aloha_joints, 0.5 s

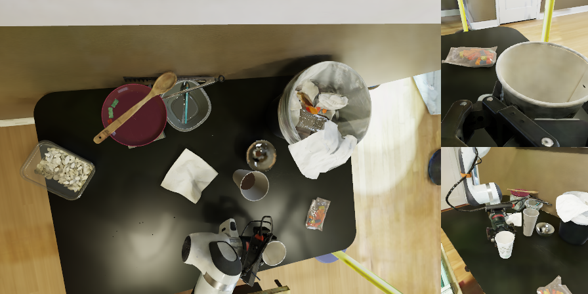R joints -1 32 3 -137 -66 103 -10, 334 -199 119, -31 -89 -32, -94 33 -1, 81. Camera 760 121 840, -6 -20 -98, -5 -98 21
[-0.013, 0.559, 0.060, -2.384, -1.156, 1.799, -0.172, 0.92]

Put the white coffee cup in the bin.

[-0.022, 0.469, 0.063, -2.409, -1.121, 1.788, -0.257, 0.92]
